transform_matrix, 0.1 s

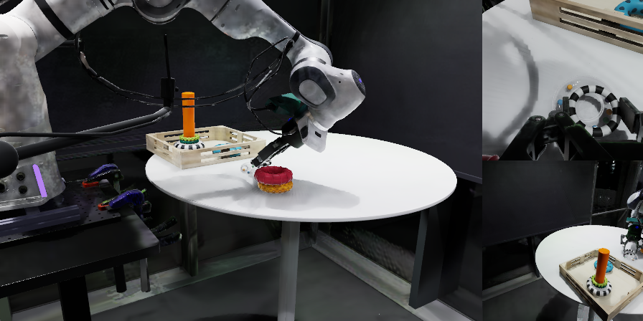R 585 -69 39, -36 67 -65, 88 47 0, 59. Camera -48 -1037 359, 49 83 -27, 86 -50 0
matrix: -0.307 0.881 -0.361 0.585 0.571 0.474 0.670 -0.069 0.761 -0.001 -0.648 0.039; gripper: 0.059

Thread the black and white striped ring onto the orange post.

matrix: -0.288 0.885 -0.365 0.580 0.578 0.465 0.670 -0.048 0.763 -0.018 -0.646 0.089; gripper: 0.018
